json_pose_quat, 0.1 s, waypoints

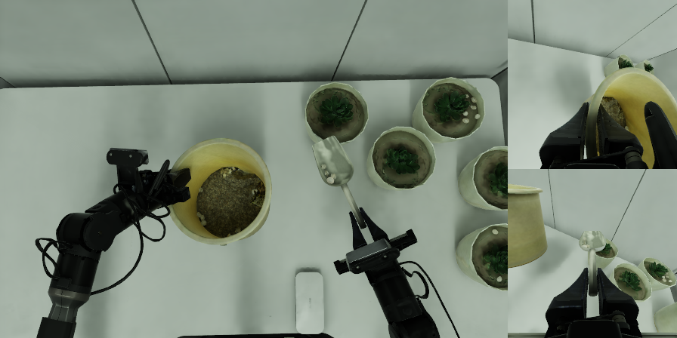R 368 -225 237, 88 20 -42, 32 -92 22, 11. L 470 89 243, 44 -56 -70, -21 -82 53, 11. Camera 327 -33 1146, 16 -1 -99, -8 -100 0
{"right": {"position": [0.368, -0.225, 0.237], "rotation": [0.006, 0.819, 0.197, 0.538], "gripper": 0.011}, "left": {"position": [0.470, 0.089, 0.243], "rotation": [0.296, 0.922, -0.033, 0.248], "gripper": 0.011}}

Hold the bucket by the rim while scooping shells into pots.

{"right": {"position": [0.389, -0.245, 0.235], "rotation": [0.019, 0.815, 0.177, 0.551], "gripper": 0.000}, "left": {"position": [0.470, 0.089, 0.232], "rotation": [0.332, 0.921, 0.004, 0.204], "gripper": 0.000}}
